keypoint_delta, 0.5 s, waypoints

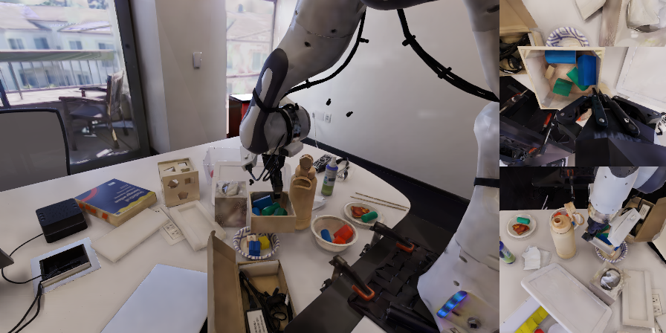R 108 477 715, 13 99 1, -6 0 100, 5. Camera 641, 2 46 89, 100 -4 0

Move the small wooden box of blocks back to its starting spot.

R501513636498501503500501492
